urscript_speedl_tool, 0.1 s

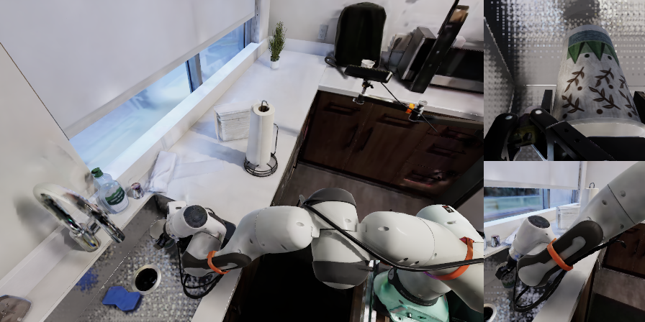R -315 868 442, -53 81 25, -42 0 -91, 80. Camera 805, 0 71 70, 100 0 0

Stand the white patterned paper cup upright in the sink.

speedl(in_tool([0.036, -0.001, 0.054, 0.00, 0.00, 0.00]), a=5)
rq_move(20)
